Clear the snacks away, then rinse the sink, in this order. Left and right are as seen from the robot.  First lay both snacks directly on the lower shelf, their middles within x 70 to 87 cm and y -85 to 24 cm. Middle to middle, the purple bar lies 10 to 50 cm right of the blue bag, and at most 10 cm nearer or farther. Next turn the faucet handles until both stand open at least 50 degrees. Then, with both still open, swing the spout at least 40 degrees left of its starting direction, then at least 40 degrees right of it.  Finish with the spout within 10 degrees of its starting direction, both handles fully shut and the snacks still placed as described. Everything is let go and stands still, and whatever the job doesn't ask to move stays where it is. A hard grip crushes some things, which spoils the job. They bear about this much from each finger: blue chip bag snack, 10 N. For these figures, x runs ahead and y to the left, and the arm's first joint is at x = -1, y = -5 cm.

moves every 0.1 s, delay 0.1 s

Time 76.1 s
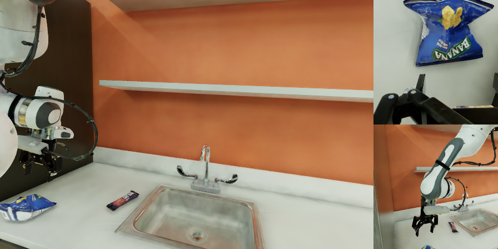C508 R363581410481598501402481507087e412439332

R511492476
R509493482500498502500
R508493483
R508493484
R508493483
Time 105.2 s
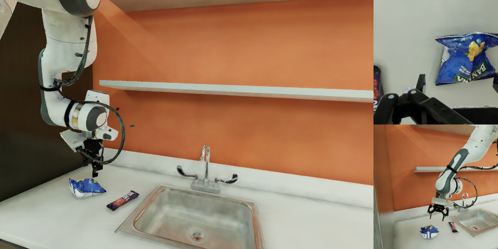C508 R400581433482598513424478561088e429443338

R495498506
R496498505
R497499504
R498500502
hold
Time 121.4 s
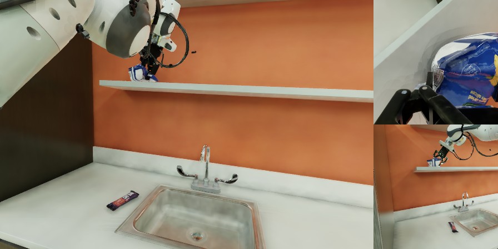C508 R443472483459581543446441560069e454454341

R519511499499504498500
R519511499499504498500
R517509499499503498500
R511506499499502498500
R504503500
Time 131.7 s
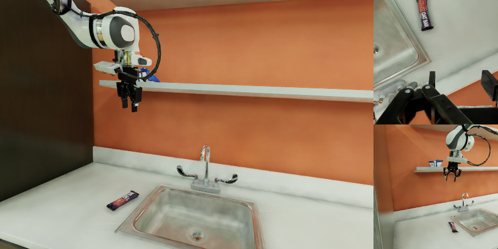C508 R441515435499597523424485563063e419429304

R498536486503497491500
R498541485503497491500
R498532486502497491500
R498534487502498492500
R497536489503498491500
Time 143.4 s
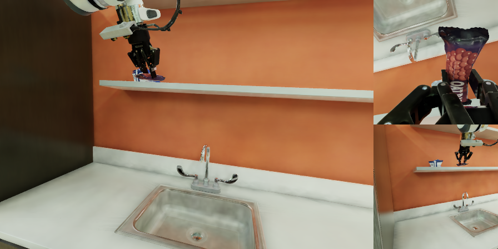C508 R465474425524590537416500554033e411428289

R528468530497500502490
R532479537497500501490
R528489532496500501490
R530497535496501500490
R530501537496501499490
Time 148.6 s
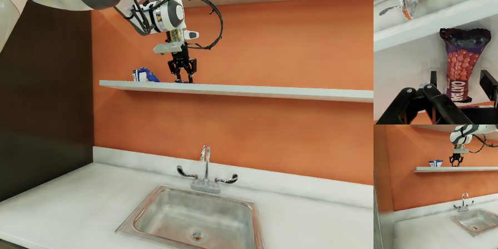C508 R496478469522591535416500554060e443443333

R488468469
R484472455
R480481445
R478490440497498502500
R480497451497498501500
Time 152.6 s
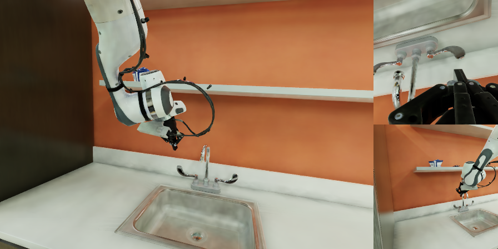C508 R490552447526586544415499552000e443439326

R506504517
R506504517
R505504517
R505505517
R505504516
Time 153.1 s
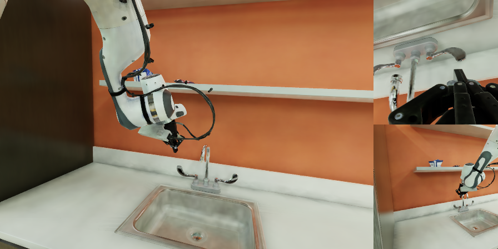C508 R490555448526586544415499552000e445441328

R505502516
R505500515
R505498514
R505498514
R505498513
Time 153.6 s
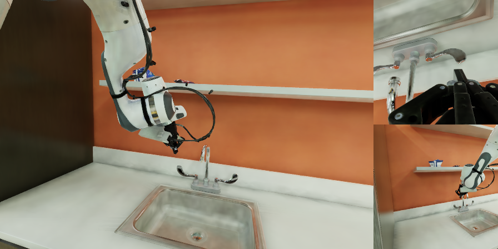C508 R490557449526586544415499552000e445442330

R504499511
R503500508
R502501504
hold
R500500498
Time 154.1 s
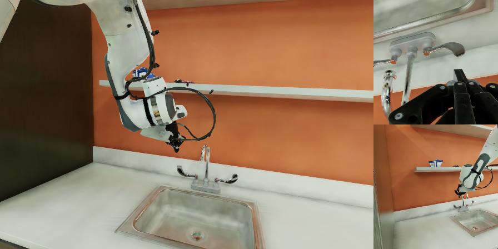C508 R491556453527585545414499552000e446443332

R500500497
R500499497
R500499497
R499499497
R499498498
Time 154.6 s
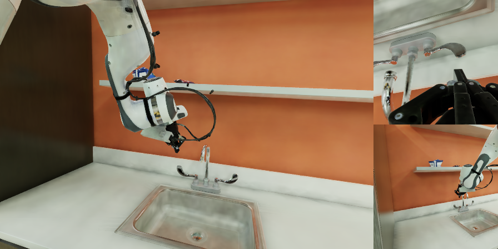C508 R492557452527585544415500552000e446443332

R499498498
R499498498
R499498498
R501502505
R502506511
R505514524
R507523535
R509531544
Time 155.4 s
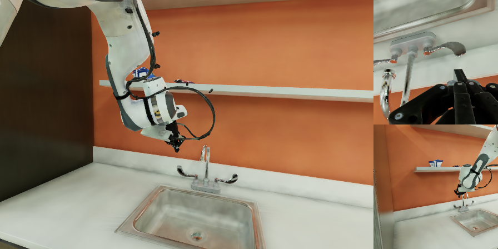C508 R492557454527586544415500552000e446445334

R511536549
R512537552
R513537553
R512530544
R511533541
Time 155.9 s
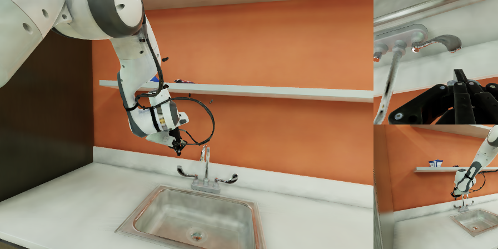C508 R494567470527586543415500552000e450457346

R511537539
R510537536
R507544526
R505550517
R501544498499499501500
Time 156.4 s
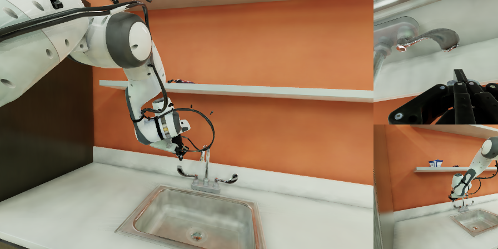C508 R496578478528586543415501553000e453467353

R498534483499499502500
R498520470499499503500
R498510459499499503500
R497505462499499503500
R501502455498499504500
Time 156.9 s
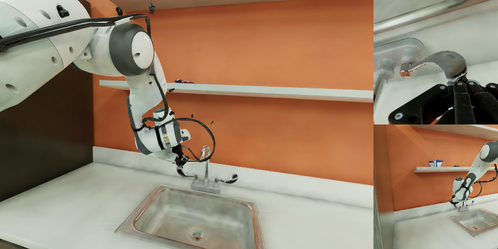C508 R497586473527588540415502553000e454470354

R505502450497499504500
R504502458498499504500
R508501458498498505500
R511502459497497505500
R507493466498497504500
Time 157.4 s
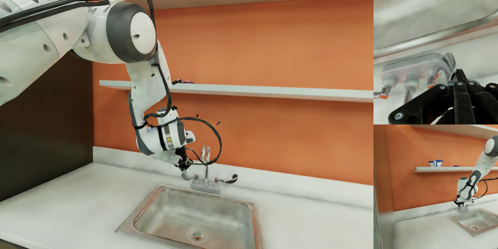C508 R502586459525590535416502554000e457464348

R503485473499497504500
R500471475499497504500
R499461474499497504500
R509467466500496504500
R517477459500495504500
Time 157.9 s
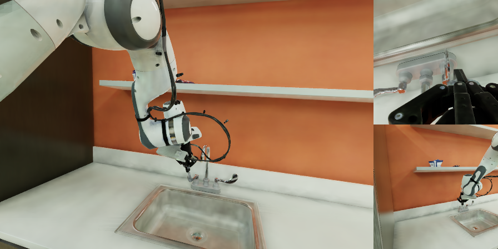C508 R506579454522591535415500553000e461459341

R522489455500495504500
R526498458501495504500
R529501464501495504500
R531501469502495504500
R520500480503496503500
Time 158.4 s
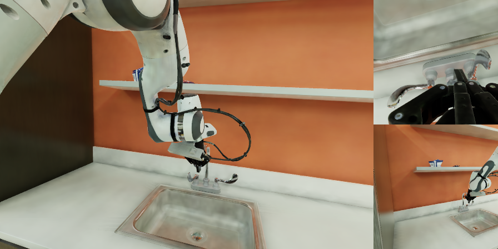C508 R520574439519592535413499549000e466454330

R523502489503497502500
R527504496503497501500
R535505500503497501500
R531505503503497501500
R536506509504497501500
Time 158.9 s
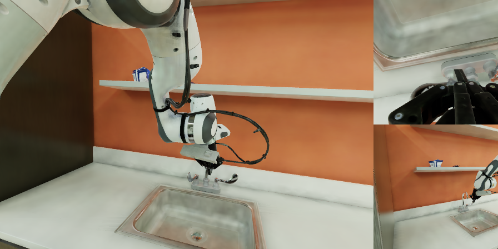C508 R530573434520591536412500547000e471455325

R539506514504497501500
R544506517504498500500
R546507525505498500500
R544508533505498499500
R541509536505498499500
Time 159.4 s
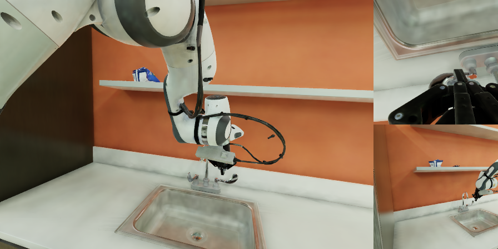C508 R545573437522590538411503545000e477463327

R536510543506497499500
R533510548506497499500
R531510551506498499500
R525510542505498499500
R526511542505498499500
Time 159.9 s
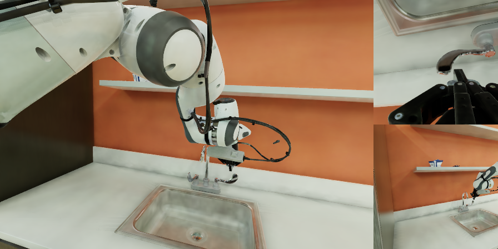C508 R555573451524588542410503544000e481475333

R528512542505498499500
R531513545505499498500
R526513535505499499500
R523524531505499499500
R522535527505499499500
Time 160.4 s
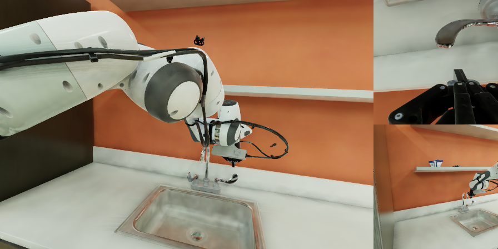C508 R561574464526586545410505543000e482489341

R518542512504499500500
R513546499
R508536479501500501500
R505522466
R503510470
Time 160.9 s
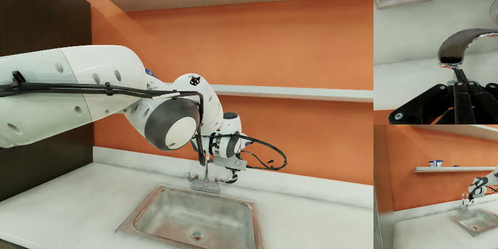C508 R564587464526585545410504543000e482499343

R493504461500499501500
R485501456498499502500
R483501459498499502500
R479502458497500502500
R478503460498500502500
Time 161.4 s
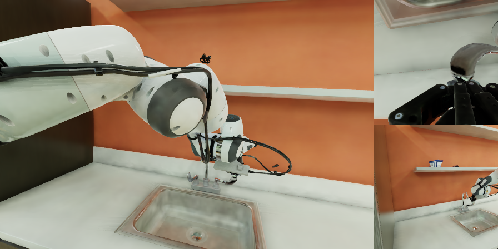C508 R561587456524586544409504542000e484491339

R477504463498501502500
R479504466
R484503471
R486503475499501501500
R487503477
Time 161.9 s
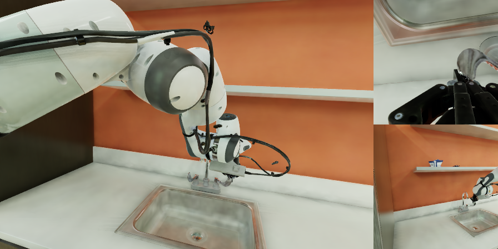C508 R555587449523588542409504541000e484482336

R488503479
R488503481500501501500
R489504481
R489504482
R491504483
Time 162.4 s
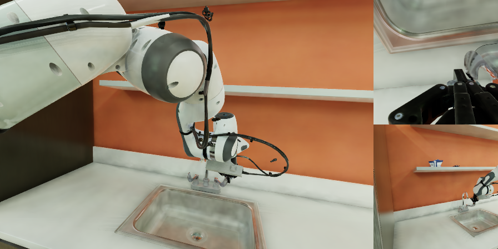C508 R552587447522589541409504542000e483478335

R493504485
R495504487
R496504488
R497504489
R497504490
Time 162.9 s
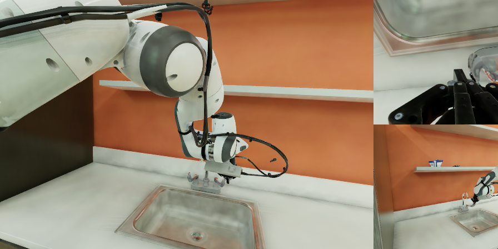C508 R551587444523588541409504542000e482476334

R497503494
R497502498
R497501501
R498500502
R500500502
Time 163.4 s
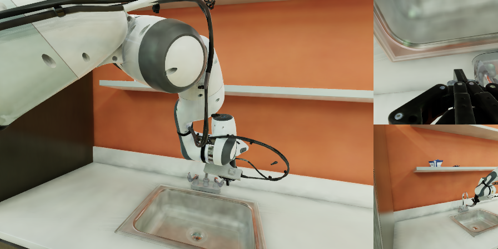C508 R550588442522588541409503542000e482475332

R500500503
R500500503
R500500503
R500500503
R500500503
R501500503
R501500502
R501500502
R502500501
R502494499
R502487497
R498471492499500500540
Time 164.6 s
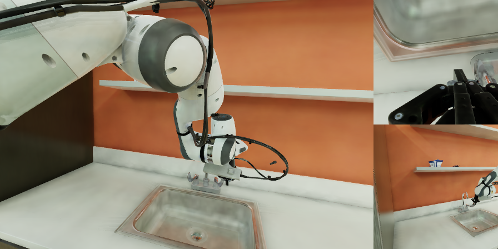C508 R550587443522588541409503542000e482473332

R494456488499500500540
R475448484499500501540
R457446480498500501540
R446454479497500501540
R443463479497500501533
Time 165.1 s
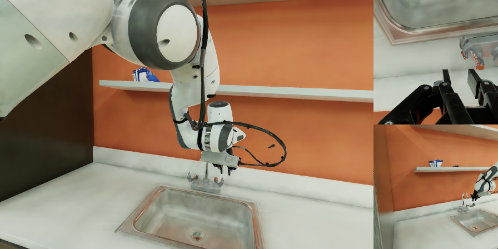C508 R543572443523587543409504542039e477464329

R446469480497500501525
R458477482498500500515
R461477484498500500506
R460476486
R458475489
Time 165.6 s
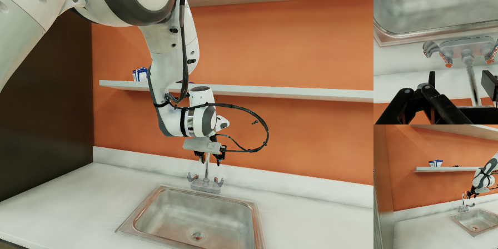C508 R527564440523588541409505541063e467452326

R463477491
R471479492501500499500
R487486502503500498500
R500491513505500497500
R511496524506500496500
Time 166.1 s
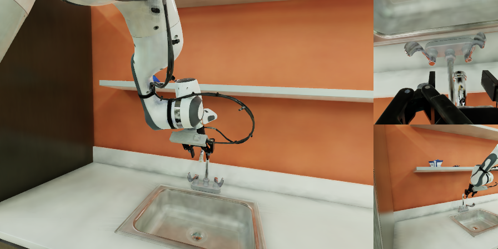C508 R518558441524588542409505541063e460447325

R517499531507500495500
R516500529506500497470
R513502524504500498470
R508502518504502500474
R504500514504503501483
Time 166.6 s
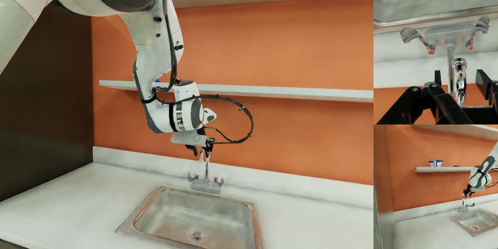C508 R520559447527585545410506542041e460449329

R495499517506510504493
R487498520507516508500
R484498523508520510500
R483497524509522512500
R485497526509523513500
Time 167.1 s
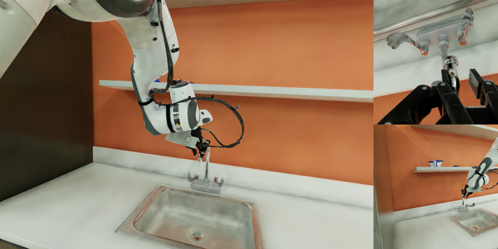C508 R515559452528584546419495559034e457450333

R487496526509522513500
R492497522507516510500
R495498521506514509500
R498499520505513508500
R499500520505513507500
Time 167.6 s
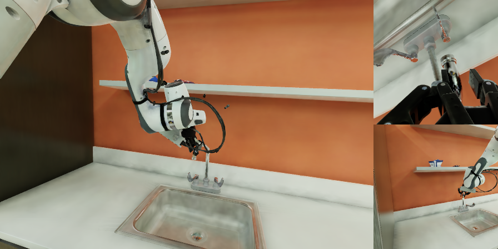C508 R511558457528584547435481573034e454450336

R498500520504512507500
R499501517503508505500
R499501516503507505500
R500501516503508505500
R500502517503509506500
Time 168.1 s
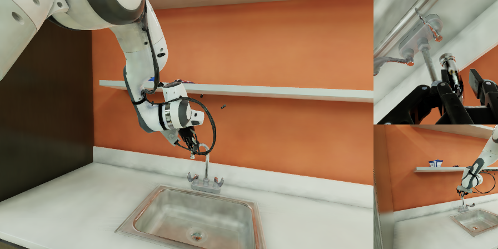C508 R510558460528583547447473580034e452451339

R500502516502507505500
R500502513501504504500
R501502511500502503500
R502502509
R501502508
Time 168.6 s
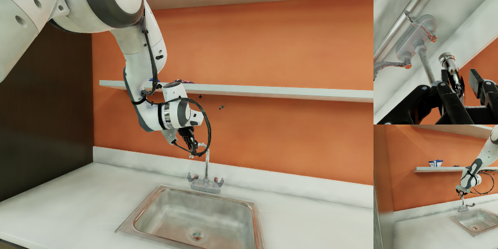C508 R510558462528583547452470582034e451452340

R500502507
R500502506
R499502505
R499502504
R499501502
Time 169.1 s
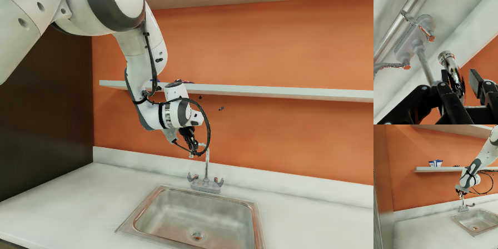C508 R510558464528584547454469583034e452453341

hold
hold
R499500498
R499500498
R499500498
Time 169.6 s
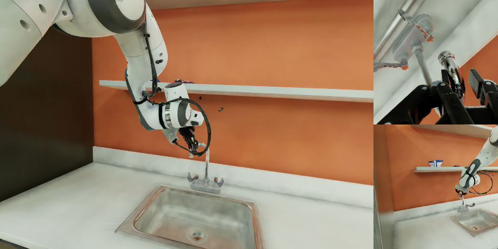C508 R510558465527584547453469583034e452453341

R499500498
R499500498
R499500498
R499500498
R501500494499498498500
R502500490499496497500
R506500481497490494500
R511499472495484491500
R516497467494480488500
R519494466494478486500
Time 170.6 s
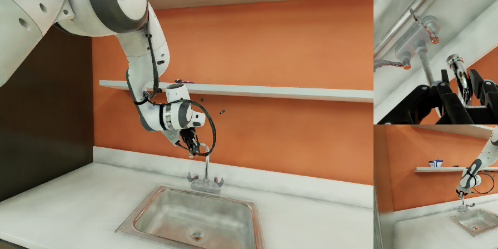C508 R511560461525585546441476577034e454453339

R520493467494477484500
R523493469494477484500
R525494471494477484500
R526494474493476484500
R527494477493476484500
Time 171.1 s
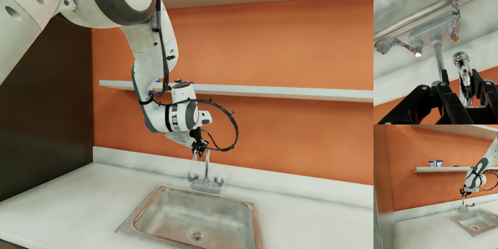C508 R517560453525585546418494556034e459451334

R528495479493476484500
R529496483493477484500
R530497486493477484500
R531498490493476485500
R532499493493476485500
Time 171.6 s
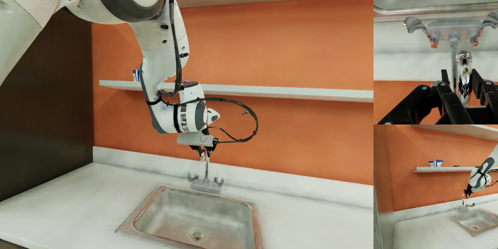C508 R525558449526584547405513528034e465452329

R535500497492476485500
R535501500492478485500
R530501502494484488500
R527502504496486490500
R524502505496487490500
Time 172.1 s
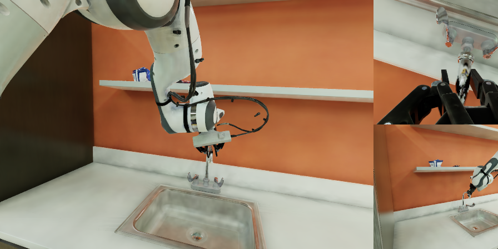C508 R532558448526585547404527503034e470454326

R523501505496488491500
R523501504497489491500
R520500503498493493500
R520500503498493494500
R520500503497493493500
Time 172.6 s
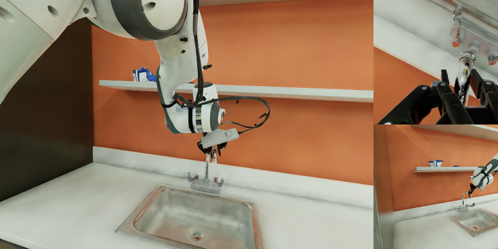C508 R535558450525584547407534488034e473457326

R521500503497492493500
R520500503498494493500
R518501502499496495500
R515501501500498496500
R514501500500499497500
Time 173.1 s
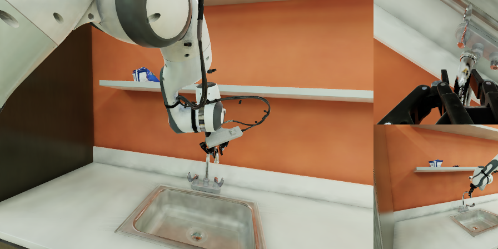C508 R538558451525585547409538480034e475459326

R513501499500500497500
R512501498500500497500
R511501498
R509501497
R507501496
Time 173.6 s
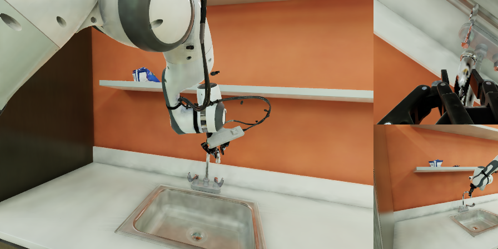C508 R540558452526584548411540479034e476460326

R505501496
R503500496
R501500498
R498499500
R496499502
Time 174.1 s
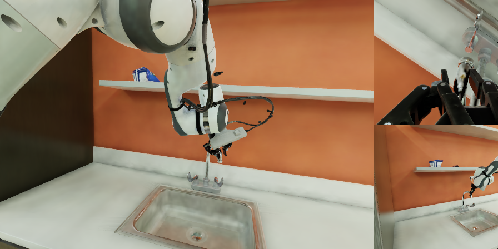C508 R542559450527584547411540480034e476461326

R495498502
R495498502
R495498502
R495498502
R496498502
R497498501
R498498500
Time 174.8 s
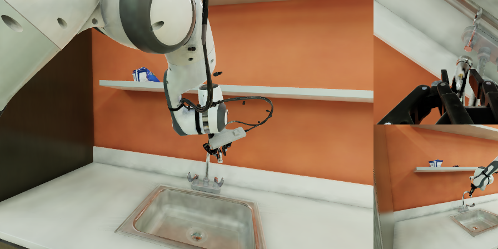C508 R541559451527584547411540480034e476461326

hold
hold
R500500498
R499501498
R499501498
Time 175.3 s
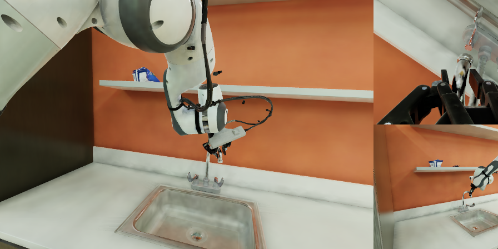C508 R541558451527584547411540480034e476461326

R498501499
hold
hold
hold
hold
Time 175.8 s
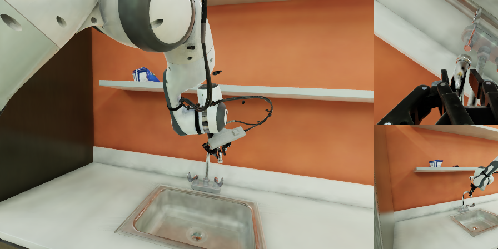C508 R541558451527584547411540480034e476460326

hold
R497500499501502501500
R493500497501505503500
R483500494503510506500
R475500491505515509500
R470499491506519511500
R467500491506521513500
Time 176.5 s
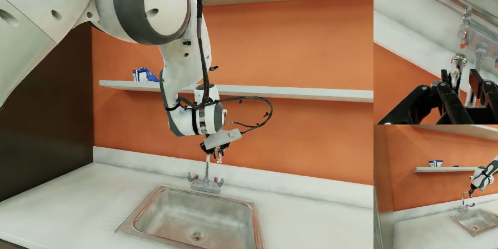C508 R538558449528583548407536492034e473458326

R466500495506522513500
R467500498506521513500
R473501499505515510500
R476501502504513509500
R479502503504511508500
